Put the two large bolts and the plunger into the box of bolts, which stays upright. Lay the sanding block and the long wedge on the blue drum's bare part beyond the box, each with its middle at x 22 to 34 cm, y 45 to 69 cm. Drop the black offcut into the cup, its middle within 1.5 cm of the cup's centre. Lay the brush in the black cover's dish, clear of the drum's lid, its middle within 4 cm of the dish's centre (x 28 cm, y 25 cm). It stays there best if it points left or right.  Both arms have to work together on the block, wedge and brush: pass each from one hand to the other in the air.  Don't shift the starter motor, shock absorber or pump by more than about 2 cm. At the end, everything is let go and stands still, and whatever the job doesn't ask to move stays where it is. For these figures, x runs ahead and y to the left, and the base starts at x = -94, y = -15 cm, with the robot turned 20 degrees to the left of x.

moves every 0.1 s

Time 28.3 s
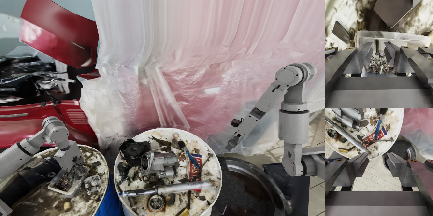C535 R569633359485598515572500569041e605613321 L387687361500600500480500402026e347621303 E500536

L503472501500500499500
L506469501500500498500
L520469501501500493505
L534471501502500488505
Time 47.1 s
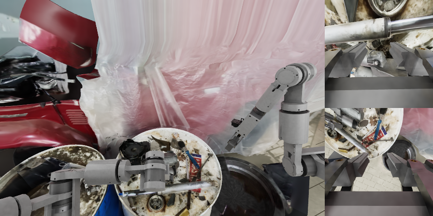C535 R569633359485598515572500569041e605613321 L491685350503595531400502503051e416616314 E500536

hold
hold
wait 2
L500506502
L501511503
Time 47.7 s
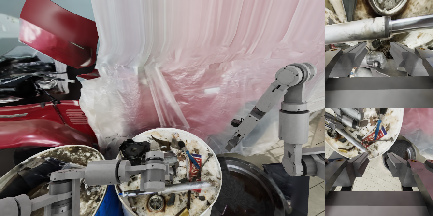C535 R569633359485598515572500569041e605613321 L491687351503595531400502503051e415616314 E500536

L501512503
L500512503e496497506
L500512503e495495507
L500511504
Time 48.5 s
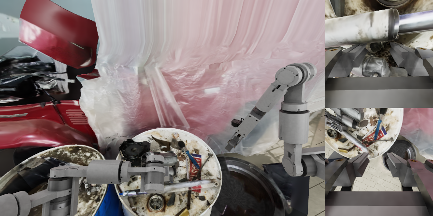C535 R569633359485598515572500569041e605613321 L492694353504595531400503502051e414615316 E500536

L500502500
hold
L500501499500500500460
L500501499500500500460
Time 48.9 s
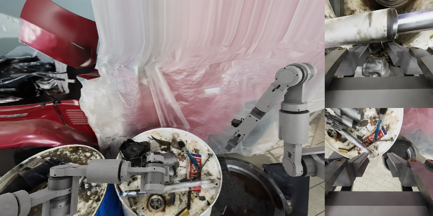C535 R569633359485598515572500569041e605613321 L492694353504595531400503503040e414615317 E500536

L499501499500500500460
L499499500500500500463
L500501499500500500463
L500501499500500500463
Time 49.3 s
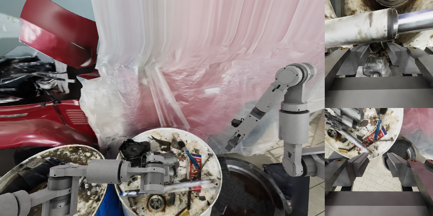C535 R569633359485598515572500569041e605613321 L492694353504595532400503504038e413615317 E500536

L495500498
L490499496
L487500497
L486500498
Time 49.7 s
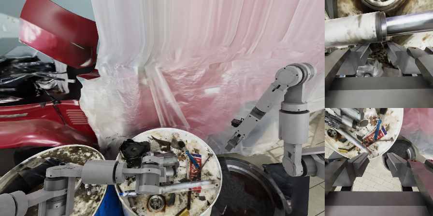C535 R569633359485598515572500569041e605613321 L488694352504595531400503503038e410616317 E500536

L487500498e486498507
L487500499e487497507
L487500499
L487500500
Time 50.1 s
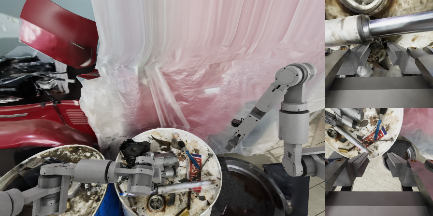C535 R569633359485598515572500569041e605613321 L482694352504595531400503503038e404616319 E500536

L487500499
L486499499
L489491499
L493484499
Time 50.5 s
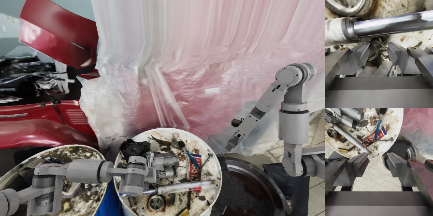C535 R569633359485598515572500569041e605613321 L477693351503595531400502503038e400616320 E500536

L493475495499498500490
L492468491498497500490
L486463486496495500490
L480460482495493500490
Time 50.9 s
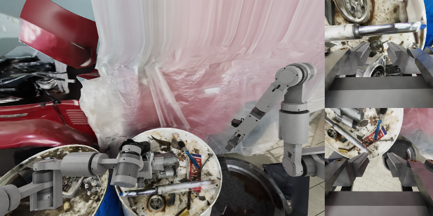C535 R569633359485598515572500569041e605613321 L472680347502596528400502498038e399614322 E500536

L478459480495493499490
L479459480495492499490
L479460481495492500490
L480461481495493500490
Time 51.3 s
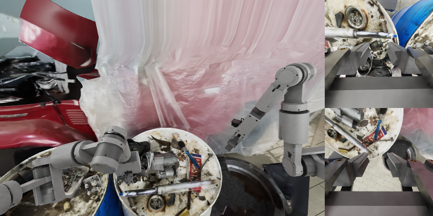C535 R569633359485598515572500569041e605613321 L461660338499598519401502484038e398612324 E500536

L485470485496495500490
L489478489497497500490
L494489494
L499498499
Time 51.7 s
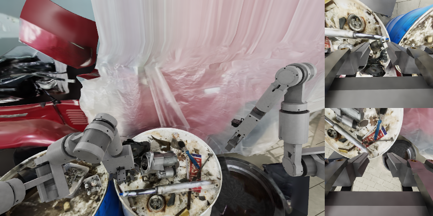C535 R569633359485598515572500569041e605613321 L457652334498599516402501479038e400610325 E500536

hold
hold
L492504504499498499490e491504499
L470513513495493498490e468511496
L440524523491487498490e441517490
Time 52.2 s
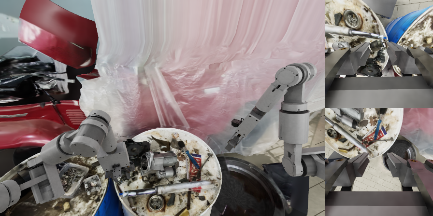C535 R569633359485598515572500569041e605613321 L449655338500599511404503473038e390613324 E500536

L412530530490482497490e420518481
L391529530491479497490e408514471
L379523525494479499490e408505464
L382514519497481500490e419496462
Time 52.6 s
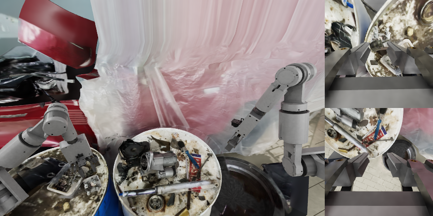C535 R569633359485598515572500569041e605613321 L403666352501600500416501446038e355617313 E500536

L401506511500485501490e437492467
L439500505501491502490e462493479
L477500501500497501490e486496493
L496500500
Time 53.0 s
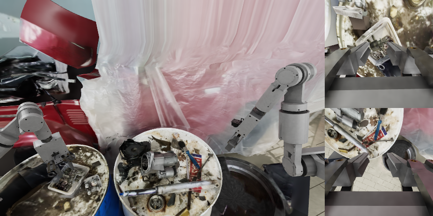C535 R569633359485598515572500569041e605613321 L381667354499600500422499437038e339615305 E500536

hold
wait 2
L500506500
L501511500
L501512500
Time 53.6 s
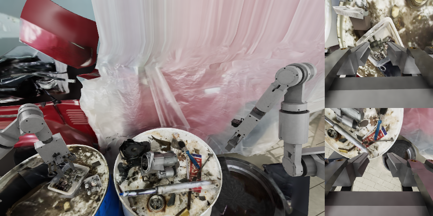C535 R569633359485598515572500569041e605613321 L381669355500600500422501438038e339616304 E500536

L500512501
L500512500
L500512500
L500512500
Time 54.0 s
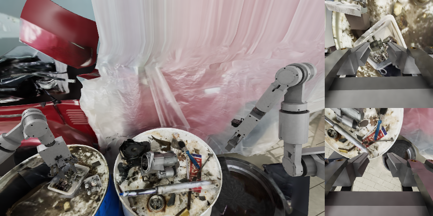C535 R569633359485598515572500569041e605613321 L382674355501600500422501438038e339617302 E500536

L500512500
L500512500
L500512501
L500512501
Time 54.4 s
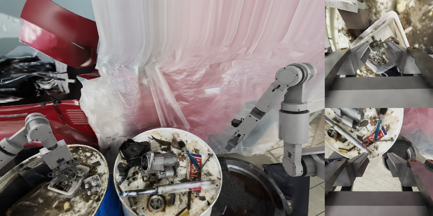C535 R569633359485598515572500569041e605613321 L382679355501600500422501437038e339618300 E500536

L500511500
L500511500
L500512500
L500513500
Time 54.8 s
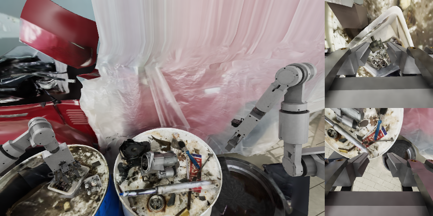C535 R569633359485598515572500569041e605613321 L382684355501600500422501437038e339620298 E500536

L500512500
L500511500
L499511500
L499507500500500500514
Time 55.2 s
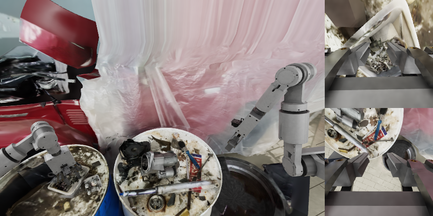C535 R569633359485598515572500569041e605613321 L382688355501600500422501437038e339621297 E500536

L500502500500500500512
L500500500500500500511
L500500500500500500505
hold
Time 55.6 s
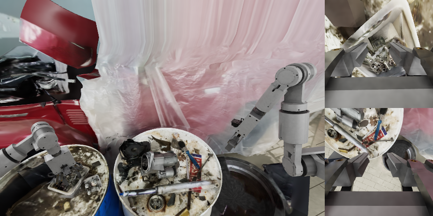C535 R569633359485598515572500569041e605613321 L381689355501600500422500437048e339621297 E500536

hold
hold
L500489501
L500479501
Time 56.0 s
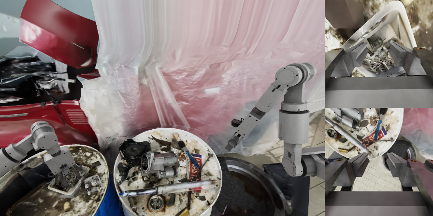C535 R569633359485598515572500569041e605613321 L381687354500600499422500438048e339620297 E500536

L502474500
L503471499500499499500
L514471492498497495500
L526472484496495492500
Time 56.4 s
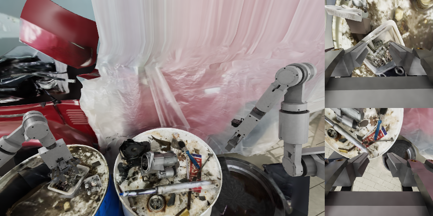C535 R569633359485598515572500569041e605613321 L385674352505600497424502435048e340619301 E500536

L531473481495493491500
L532474480494493491500
L533474480495494491500
L533474480495494490500
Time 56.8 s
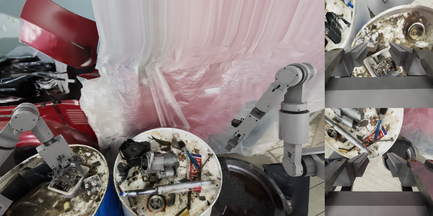C535 R569633359485598515572500569041e605613321 L399663343519598490433506426048e346621304 E500536

L531475480495494490496
L530476481495494491500
L523482486496496493500
L516487490498497495500
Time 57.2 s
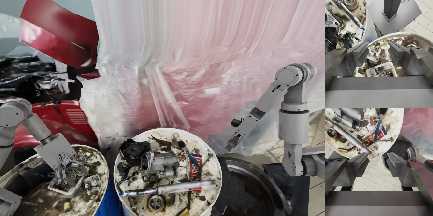C535 R569633359485598515572500569041e605613321 L409654336531594486440508421044e351623305 E500536

L508494495
L502499499
hold
hold
R496502499499498500500e498501500
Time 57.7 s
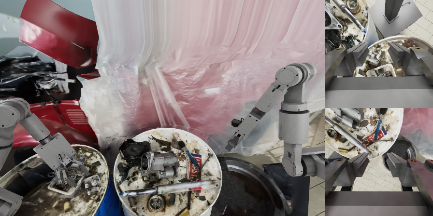C535 R569633359485598515572500570041e604613321 L411652334533593486441509420044e352624305 E500536

R486509498499492498500e492502498
R472517496499484496500e485505496
R460525493499477495500e479507494
R450532489499471495500e473509491
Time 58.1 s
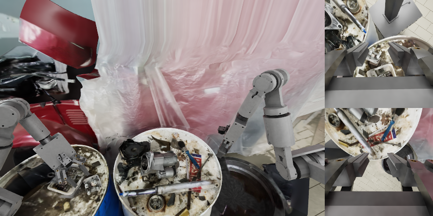C535 R559640357488599510554498584041e599615319 L411652334533593486441509420044e352624305 E500536

R443537484499467494500e469509489
R439542478500463493500e466509487
R439545474500461492500e466508485
R441546470500461492500e465506484
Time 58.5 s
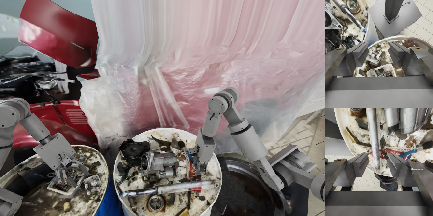C535 R530661347495600503492496600041e583619313 L411652334533593486441509420044e352624305 E500536

R446546468501461492500e467506483
R452544468501463492500e469505483
R458540469502466493500e472503483
R466534473502470494500e477503485
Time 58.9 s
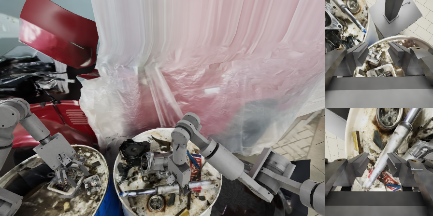C535 R510679334504600505440498580041e571621306 L411652334533593486441509420044e352624305 E500536

R474527478502475495500e480501487
R482520484502482496500e486501490
R490511491501490497500e491500495
R496504497500497499500e496499498
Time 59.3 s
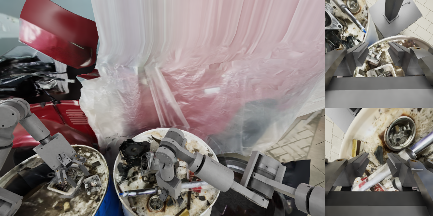C535 R503686328508599509424500564041e565621303 L411652334533593486441509420044e352624305 E500536

hold
hold
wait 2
R501505501500499500500e502502499
R502515503e506505498
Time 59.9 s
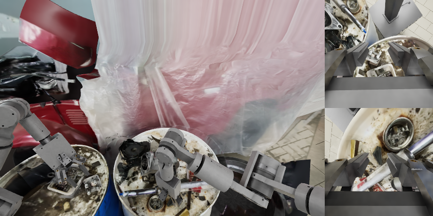C535 R503687329507599509423500564041e565621303 L411652334533593486441509420044e352624305 E500536

R503518503500498500500e506506498
R502509501e504503498
R501502500
hold
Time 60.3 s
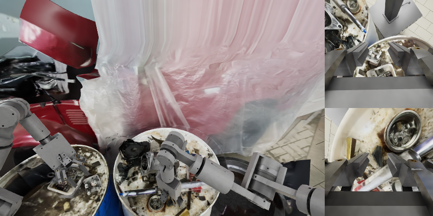C535 R503691330507599509422500563041e567622302 L411652334533593486441509420044e352624305 E500536

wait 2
R501505499
R501510499
R501510499
R500507499
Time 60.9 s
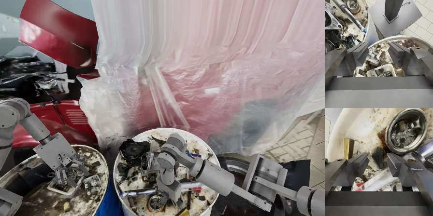C535 R503694329507599509422500563041e567623301 L411652334533593486441509420044e352624305 E500536

R500505500
R500504500
R500503500
hold
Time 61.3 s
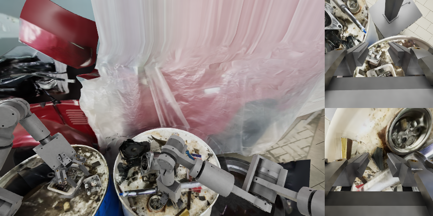C535 R504695329507599509422500563041e567624301 L411652334533593486441509420044e352624305 E500536

R501500500500501500460
R500500500500501500460
R500500500500500500472
R500500500500500500478
